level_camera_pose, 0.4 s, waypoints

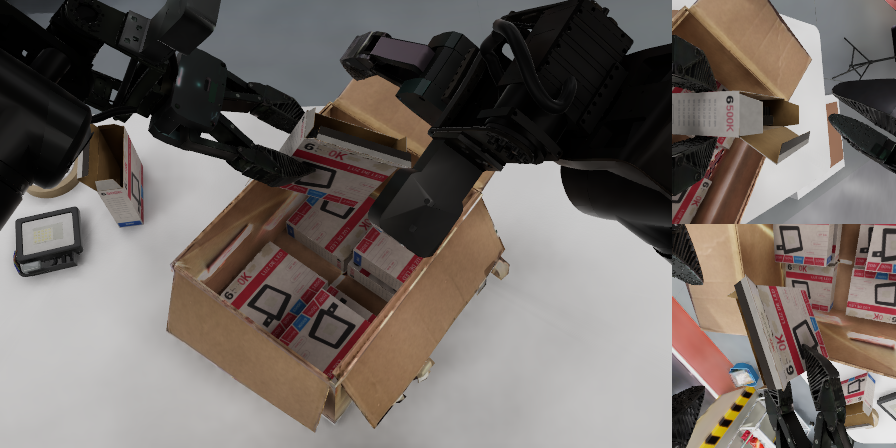R 54 494 405, -30 77 57, -79 -53 31, 87. L -30 568 396, 79 61 -3, -6 3 -100, 37. Camera 838, 0 88 48, 100 0 0
R514624351470577557421447531087 L492642349579561497494503400037

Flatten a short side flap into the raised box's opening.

R516620354464582545438443554075 L491639350580560501496507400020
